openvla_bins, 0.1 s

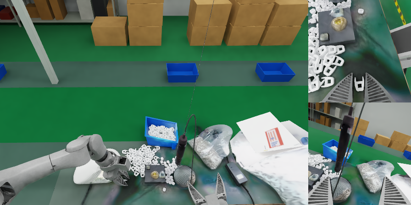R 209 328 811, -4 -39 92, 95 -30 -9, 119. L -142 393 962, 32 70 64, -16 71 -69, 25. Camera 984, 1 -70 -72

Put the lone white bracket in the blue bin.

128 128 128 128 128 128 253 128 128 128 128 128 128 33
